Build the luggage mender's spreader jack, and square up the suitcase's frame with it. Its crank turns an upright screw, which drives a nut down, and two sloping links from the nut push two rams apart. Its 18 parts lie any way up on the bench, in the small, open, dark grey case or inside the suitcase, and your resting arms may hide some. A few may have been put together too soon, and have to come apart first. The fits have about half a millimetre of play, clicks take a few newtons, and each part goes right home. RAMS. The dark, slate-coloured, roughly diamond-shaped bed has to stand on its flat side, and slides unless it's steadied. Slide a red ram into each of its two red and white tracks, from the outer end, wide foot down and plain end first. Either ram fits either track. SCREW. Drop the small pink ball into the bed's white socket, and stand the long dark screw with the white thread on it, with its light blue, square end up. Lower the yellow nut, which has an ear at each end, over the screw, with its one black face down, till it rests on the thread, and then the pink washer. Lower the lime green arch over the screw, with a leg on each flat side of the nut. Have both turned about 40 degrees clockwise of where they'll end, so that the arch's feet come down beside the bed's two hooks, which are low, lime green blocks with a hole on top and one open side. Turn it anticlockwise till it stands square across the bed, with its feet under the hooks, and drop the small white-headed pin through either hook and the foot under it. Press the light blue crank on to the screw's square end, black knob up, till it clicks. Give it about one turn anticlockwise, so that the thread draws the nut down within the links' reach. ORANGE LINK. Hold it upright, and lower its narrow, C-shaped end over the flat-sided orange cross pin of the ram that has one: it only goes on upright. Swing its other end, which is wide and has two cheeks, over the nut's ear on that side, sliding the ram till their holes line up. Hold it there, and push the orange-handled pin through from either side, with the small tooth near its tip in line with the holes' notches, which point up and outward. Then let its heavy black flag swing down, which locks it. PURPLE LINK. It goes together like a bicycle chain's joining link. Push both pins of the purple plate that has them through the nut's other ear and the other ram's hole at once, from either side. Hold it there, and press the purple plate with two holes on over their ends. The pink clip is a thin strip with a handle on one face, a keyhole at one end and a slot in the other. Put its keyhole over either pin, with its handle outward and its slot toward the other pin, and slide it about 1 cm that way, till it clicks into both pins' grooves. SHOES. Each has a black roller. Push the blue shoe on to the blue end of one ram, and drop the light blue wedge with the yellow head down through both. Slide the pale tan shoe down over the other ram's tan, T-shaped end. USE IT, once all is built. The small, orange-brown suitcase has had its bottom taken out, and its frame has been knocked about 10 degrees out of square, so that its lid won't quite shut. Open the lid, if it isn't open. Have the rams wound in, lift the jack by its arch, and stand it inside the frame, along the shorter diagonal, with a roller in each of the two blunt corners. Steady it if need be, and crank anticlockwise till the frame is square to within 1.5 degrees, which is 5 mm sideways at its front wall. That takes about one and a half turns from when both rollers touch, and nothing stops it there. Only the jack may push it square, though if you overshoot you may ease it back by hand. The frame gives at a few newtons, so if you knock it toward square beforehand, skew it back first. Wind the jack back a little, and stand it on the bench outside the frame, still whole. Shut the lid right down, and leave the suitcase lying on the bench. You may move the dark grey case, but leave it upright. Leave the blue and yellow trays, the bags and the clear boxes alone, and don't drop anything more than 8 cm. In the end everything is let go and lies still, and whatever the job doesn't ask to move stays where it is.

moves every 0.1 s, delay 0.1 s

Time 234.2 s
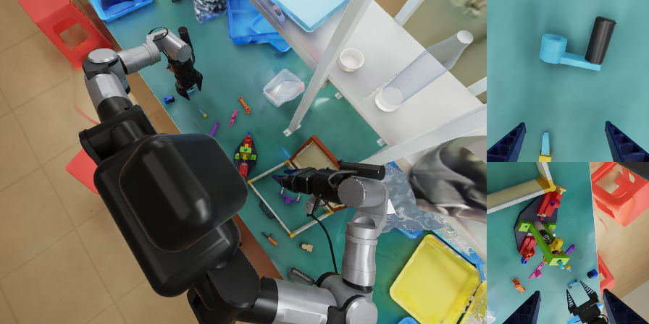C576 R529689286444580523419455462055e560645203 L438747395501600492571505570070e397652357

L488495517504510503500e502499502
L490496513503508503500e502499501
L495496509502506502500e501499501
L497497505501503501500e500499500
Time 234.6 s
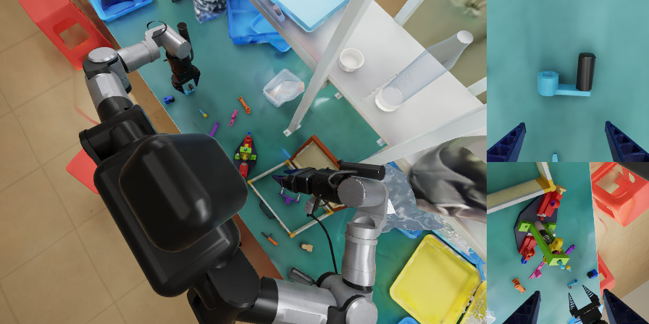C576 R529689286444580523419455462055e560645203 L434745400497600496579505561070e397652358

L499498503e500500500
hold
hold
hold
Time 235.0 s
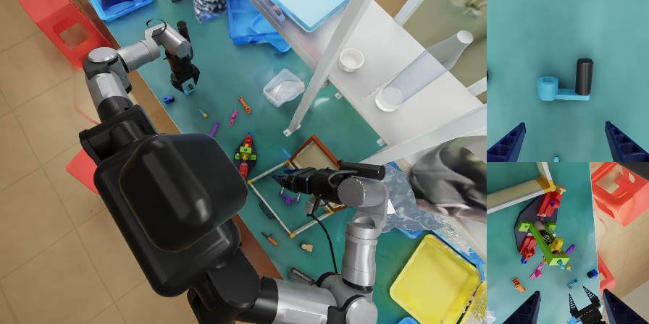C576 R529689286444580523419455462055e560645203 L434745401496600497580505560070e398652358

hold
L496508504501503500500
L493514507501504500500
L493514506500503500500
L495512505
L496511504500502500500
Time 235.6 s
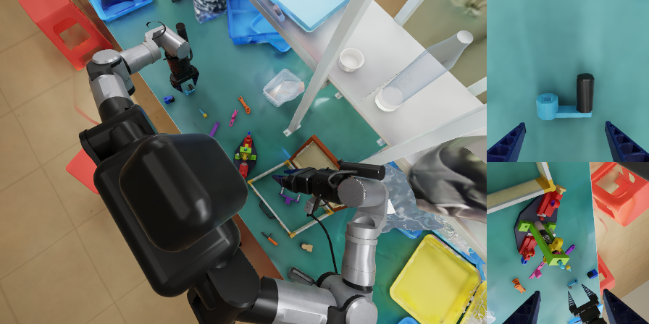C576 R529689286444580523419455462055e560645203 L431750403497600498582504556070e399655358

L497510502
L498507502
L499506501
L500506500
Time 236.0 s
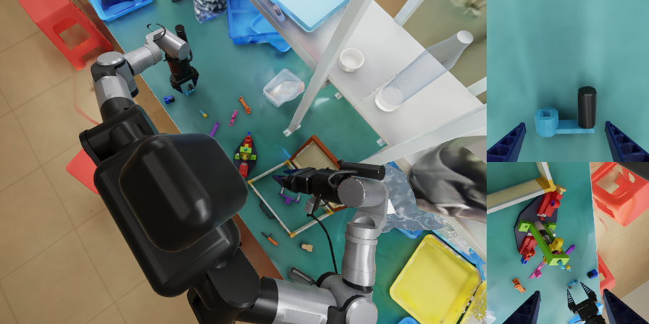C576 R529689286444580523419455462055e560645203 L430753404496600498583504555070e401657358

L500506500
L499505500
L500505500
L500505500
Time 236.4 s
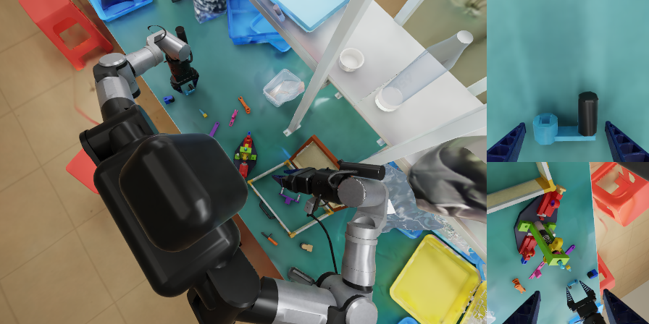C576 R529689286444580523419455462055e560645203 L430755404496600498583504555070e402658357

L500503500500501500460
L500501500500500500460
L500500500500500500460
L500500500500500500460
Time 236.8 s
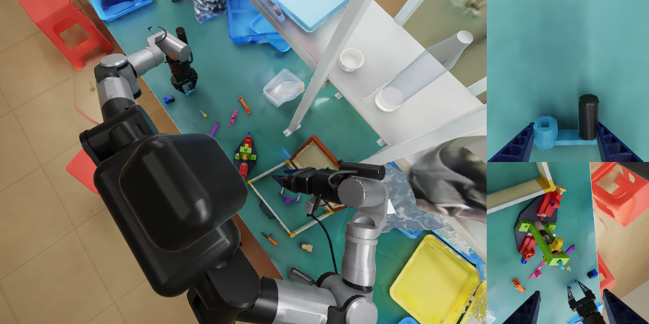C576 R529689286444580523419455462055e560645203 L430755404496600498583504555053e402658357

L500500500500500500460
L500500500500500500460
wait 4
L500488500
L500475500
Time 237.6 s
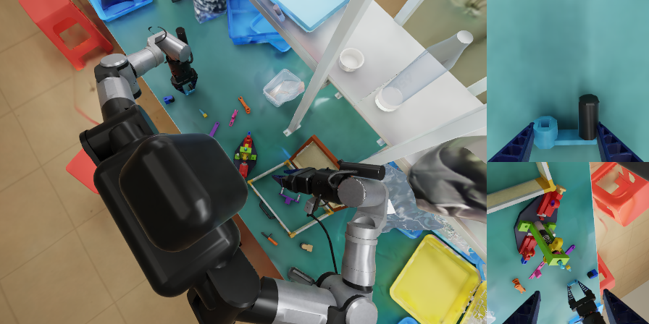C576 R529689286444580523419455462055e560645203 L431754404497600497583504555053e402657358

L499481501
L499495499
L499501498
hold
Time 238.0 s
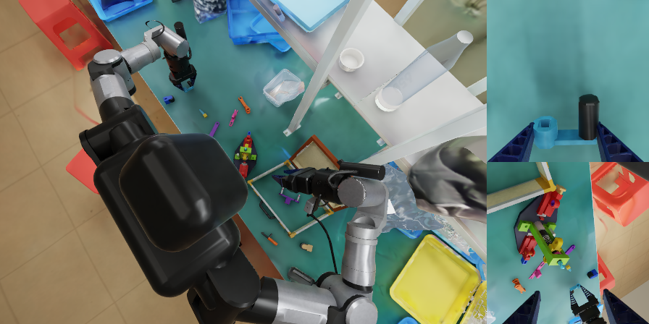C576 R529689286444580523419455462055e560645203 L430749404497600498583504555053e400654358

hold
L501500500500501500490e500500500
L504500503502505499490e500499500
L510501508505510498490e499497501
L515501511508515497490e499496501
L521501512509520497490e499495502
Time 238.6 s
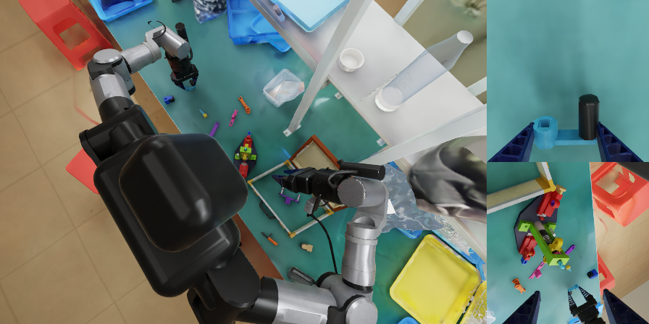C576 R529689286444580523419455462055e560645203 L434750407500600505590498544053e399653358

L527501511510524496490e499493502
L533500509512528494490e498492502
L538499504512531493490e496491502
L541499496512534493490e497491502
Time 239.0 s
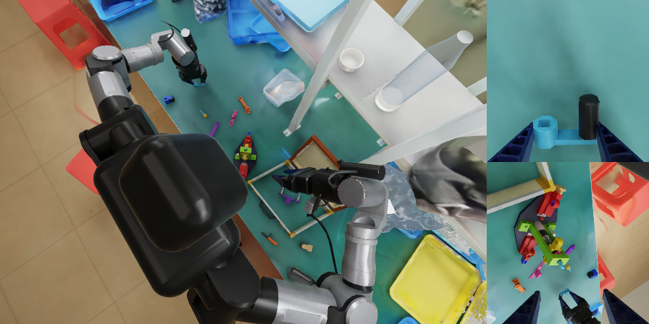C576 R529689286444580523419455462055e560645203 L447750411513597519599486505053e398650359

L546498488513536493490e497490502
L549496479513537491490e497489502
L549495467511537490490e496489502
L546493458511537489490e496489501
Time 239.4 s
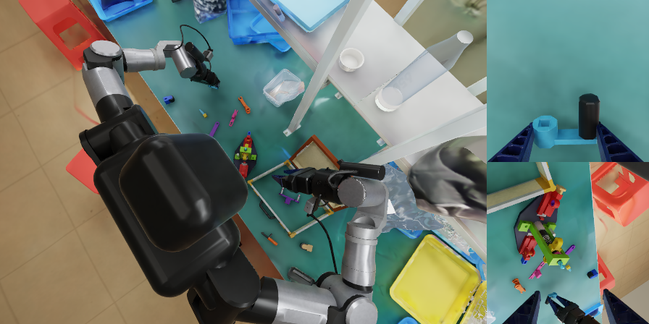C576 R529689286444580523419455462055e560645203 L468747404537590524584478451053e397646360

L544491449510537488490e496488501
L539488441509535487490e497488501
L534484435508532485490e497488501
L529480431507530484490e496488501
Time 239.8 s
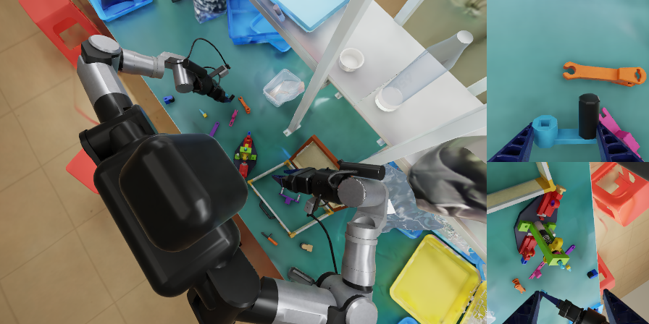C576 R529689286444580523419455462055e560645203 L485742382564576511544476413053e396641360

L522477430506527485490e497488500
L517472433505524484490e497488500
L512469435504521483490e498488501
L507469442503517484490e498489500
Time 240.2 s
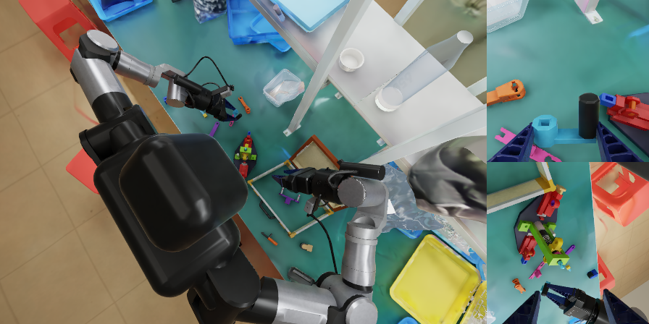C576 R529689286444580523419455462055e560645203 L493731355580559491504479402053e394637360

L506468449502514485490e498491500
L503469457502511487490e498492500
L500472465502508489490e498492500
L500476472501505490490e499494500
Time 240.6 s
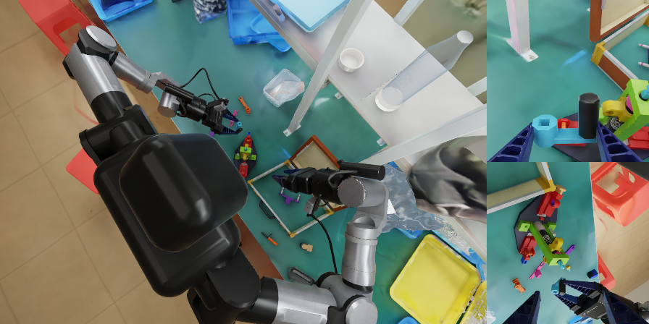C576 R529689286444580523419455462055e560645203 L495718337588542479484484403053e394633360

L499483480500503493490e499496500
L499490489500502496490e500498500
L500496496e500499500
hold
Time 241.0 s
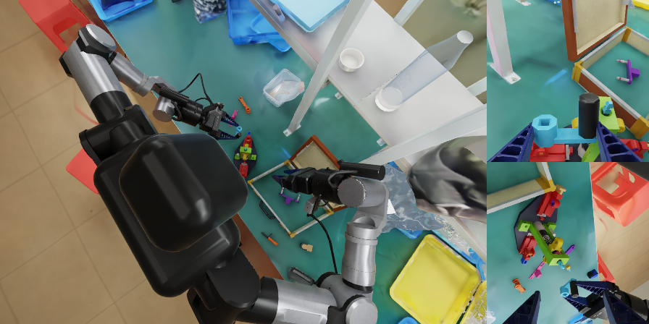C576 R529689286444580523419455462055e560645203 L495713332590536476480485403053e394632360

hold
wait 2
L502499499500501498490e501502501
L507499497500501494490e504511502
L512499494501503489490e509521503
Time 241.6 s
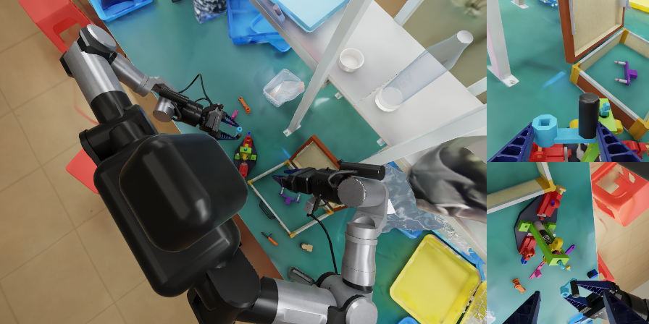C576 R529689286444580523419455462055e560645203 L496713331591533475479486403053e395635361

L514499486502506484490e516529504
L513499477501509483490e522532505
L508500468501513483490e527530505
L504499466501514485490e529525504
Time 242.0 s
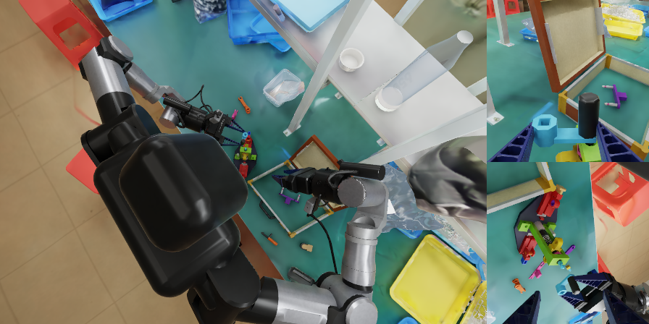C576 R529689286444580523419455462055e560645203 L501711322592510463464495407053e402645362

L500500469501513489490e526518503
L498500480501509493490e517511502
L499501493500504497490e507505501
hold
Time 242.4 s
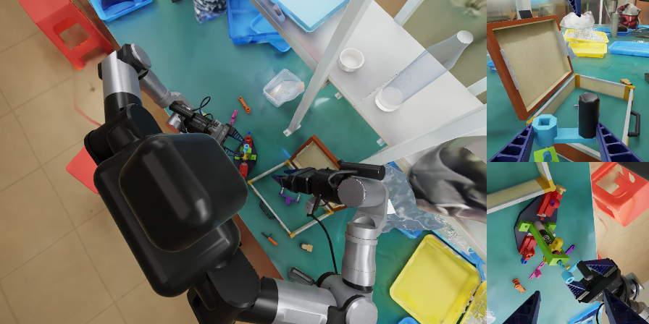C576 R529689286444580523419455462055e560645203 L501711313587500451451500413053e409651363

hold
hold
hold
L501502501500493500505
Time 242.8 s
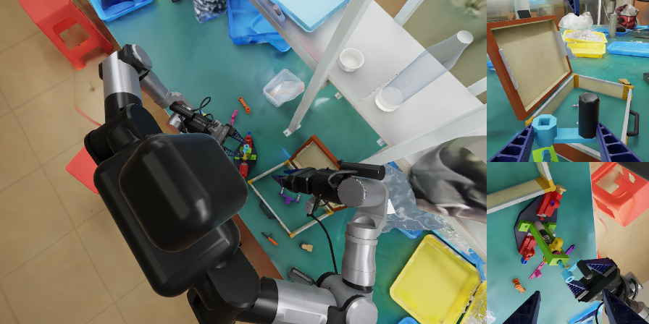C576 R529689286444580523419455462054e560645203 L501711313587500451451500413053e409652362

L502503501500486500500
L500505497499483501500
L501504498498483501500
L501504498498483500500
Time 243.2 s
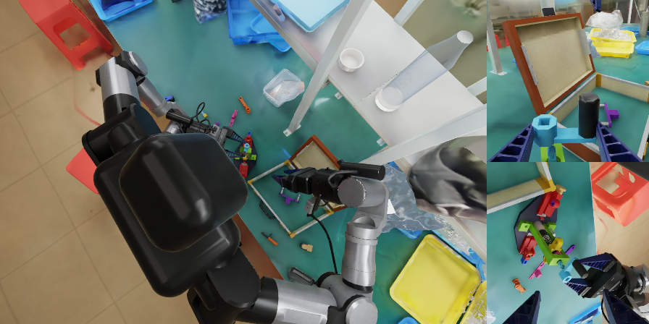C576 R529689286444580523419455462054e560645203 L502713314596500472472501404053e404657358

L501504499499483500500
L500505498499491500500
L500505499
L500506501
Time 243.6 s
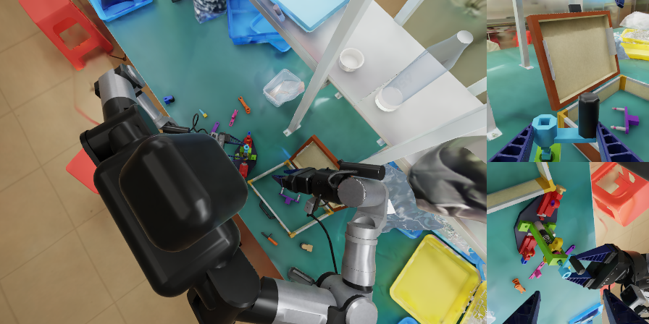C576 R529689286444580523419455462054e560645203 L503715313599500486486500401053e401663353

L500506500
L500507500
L499508500
L499506500
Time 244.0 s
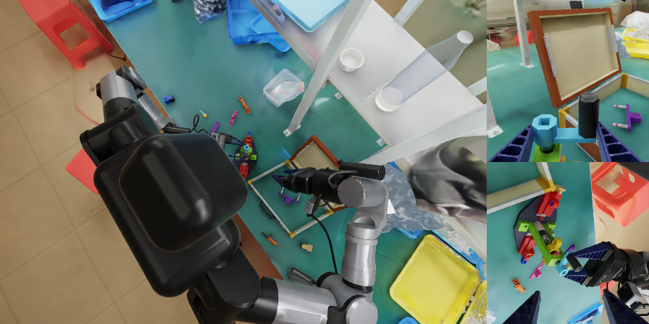C576 R529689286444580523419455462054e560645203 L503717313599499486486500401053e401665353

L499506500
L500505500
L500505499
L499506499
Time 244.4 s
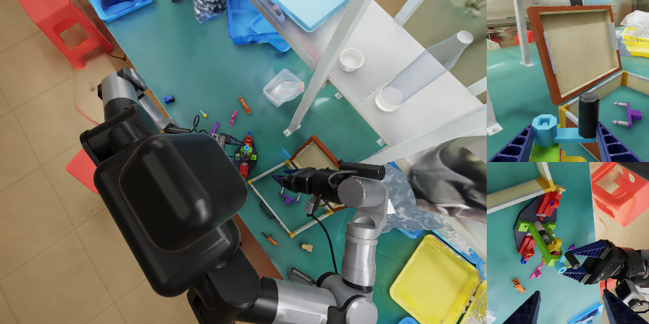C576 R529689286444580523419455462054e560645203 L503718314599499486486500401053e402666352

L499504499
L499503500
L499503500
L499503500
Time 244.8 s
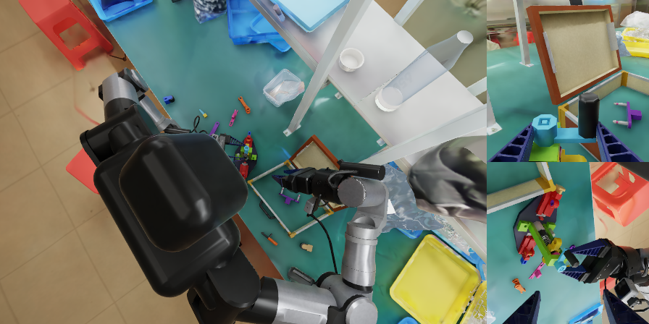C576 R529689286444580523419455462054e560644201 L503719313599499486486500401053e402666352

L499503500
L499503500
L499503500
L499503500
L499503500
L499503500
L499503500
L499503500
L499503500
L499503500
R504508495498500497500e500498497 L499503500
R516527483495502489500e500492487 L499503500
R529547466491503480500e499485475 L499503500
R537557447487503474500e497479467 L499503500
R538555435487501473500e494474463 L499503500
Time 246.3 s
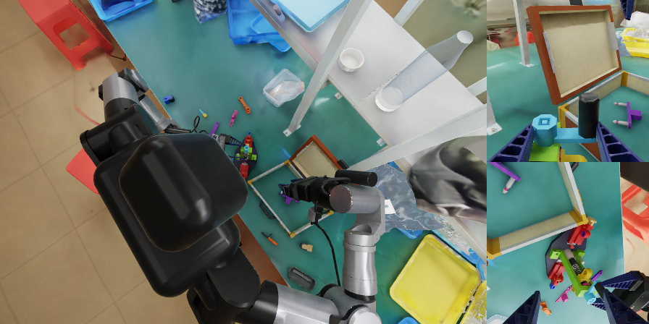C576 R541706273469594515408474470054e559639194 L503719313599499486486500401053e402666352

R532546430489498475500e491472463 L499503500
R522535434490496480500e489474467 L499503500
R511523447493496486500e490479475 L499503500
R503513467496497493500e493486484 L499503500
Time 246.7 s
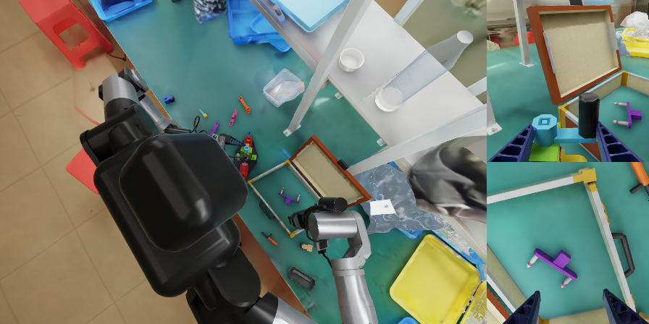C576 R553720248499600502405500468054e556630182 L503719313599499486486500401053e402666352

R498505486e497495494 L499503500
R499501498 L499503500
L499503500
L499503500
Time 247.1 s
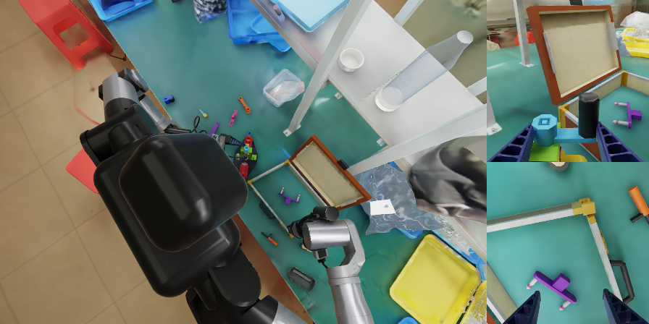C576 R553722244501600500406501467054e554627179 L503719313599499486486500401053e402666352

L499503500
L499503500
L499503500
L499503500
L499503500
L499503500
L499503500
L499503500
L499503500
L499503500
L499502500
L500501500
hold
L500500500
L500500500500500501514
L500500500500500501509
L500498500500500500505
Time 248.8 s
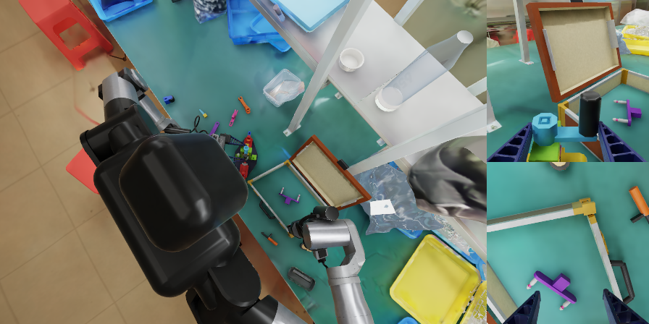C576 R553722244501600500406501467054e554627179 L503719313599501486486500401063e402666352

L500497500
hold
hold
L494492501
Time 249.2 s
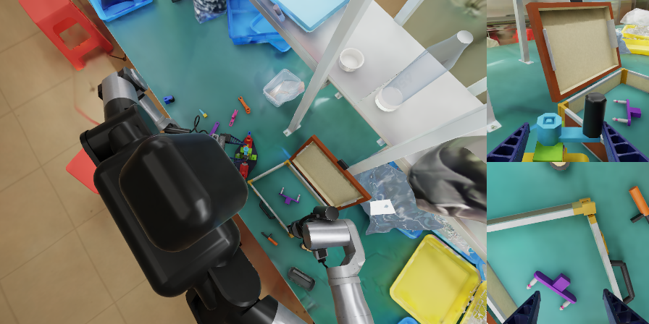C576 R553722244501600500406501467054e554627179 L503719313599500486486500401063e401665353

L487486502
L486479501500500500495
L488474500499500500495
L494463499499500500490
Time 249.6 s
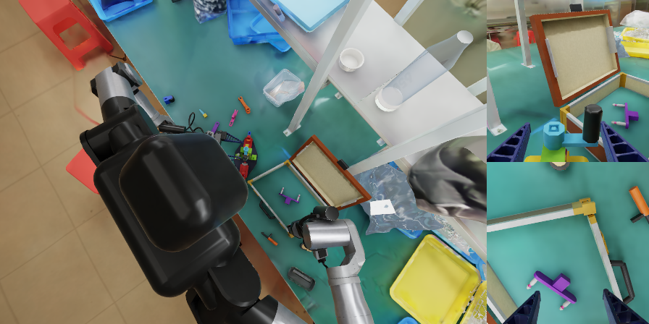C576 R553722244501600500406501467054e554627179 L498711314599500486486500401059e398658355

L498456499499500500490
L501471498499500499490
L501491498499500500490
L500500500500500501490
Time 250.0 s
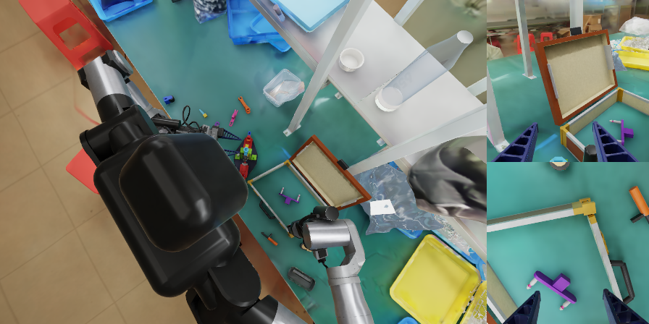C576 R553722244501600500406501467054e554627179 L498700314599500486486500401045e395651357

L500500500500500500490
L500500500500500500493
hold
hold
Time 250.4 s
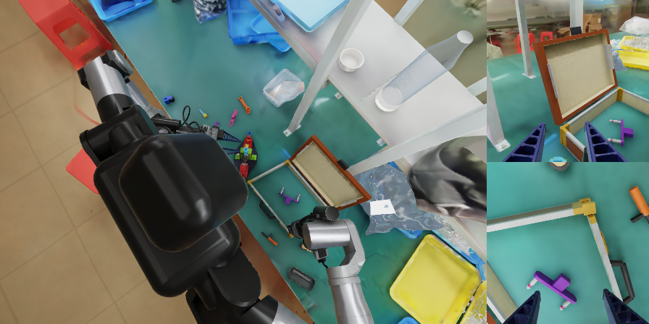C576 R553722244501600500406501467054e554627179 L498700314599500486486500401035e395651357

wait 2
L501501499e501500500
L505501497498502501500e503501501
L511501493496504502500e507501503
L518499491495506502500e512502506
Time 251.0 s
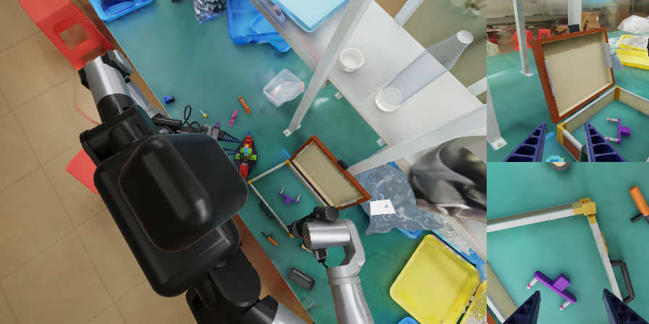C576 R553722244501600500406501467054e554627179 L499701313599502484484497401035e397651358

L522498487494508502500e516502507
L525498484493510504500e519502508
L527498481492511506500e522501509
L530494478491512506500e525499510
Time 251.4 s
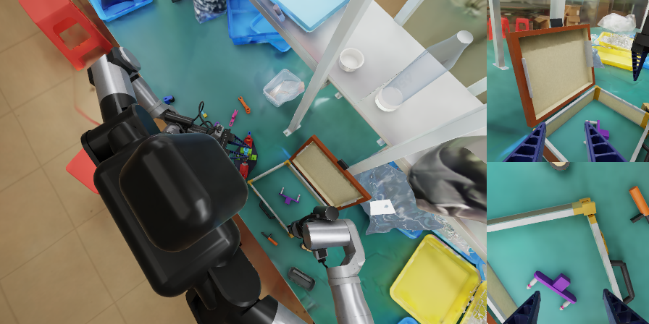C576 R553722244501600500406501467054e554627179 L509701307595506471472484405035e404651361

L529492474491514508500e529498511
L527490472491515509500e531494511
L525488469492515511500e533492510
L520488467494515513500e534489510
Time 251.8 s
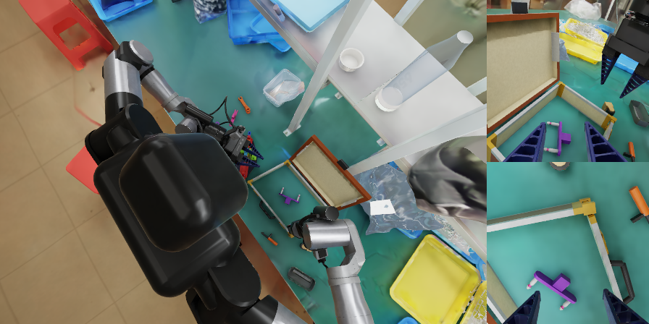C576 R553722244501600500406501467054e554627179 L519699295586515451458465416035e416649365

L515484466495516514500e535485509
L509484466496516516500e536482507
L503484467498516517500e536479506
L496484469501515518500e535476504
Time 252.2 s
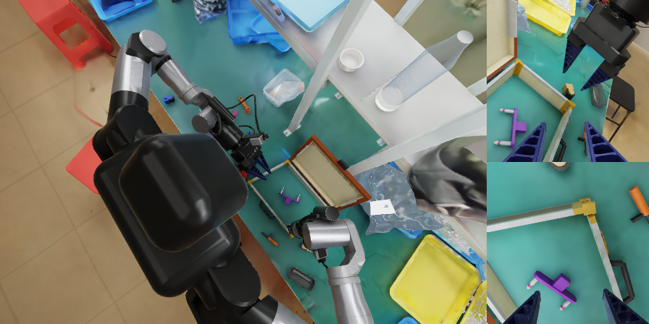C576 R553722244501600500406501467054e554627179 L522694281566530432452448430035e430642368

L490486474504514518500e534473502
L485487478506513518500e532471499
L480488482509511519500e530469497
L477489488511510518500e527468495
